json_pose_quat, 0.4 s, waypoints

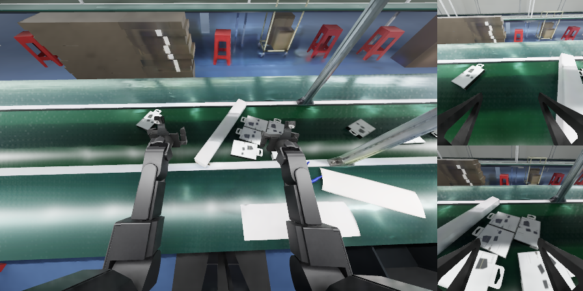R 550 -227 140, 93 0 -37, 0 -100 0, 99. L 561 230 151, 93 1 -36, 1 -100 -2, 99. Base. Camera 219 23 588, 51 0 -86, 0 -100 0
{"right": {"position": [0.550, -0.227, 0.140], "rotation": [0.001, -0.828, 0.000, -0.560], "gripper": 0.099}, "left": {"position": [0.561, 0.230, 0.151], "rotation": [0.009, -0.823, 0.001, -0.568], "gripper": 0.099}, "base": [0.000, 0.000, 0.000]}

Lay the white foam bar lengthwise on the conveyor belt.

{"base": [0.017, -0.010, 0.021]}
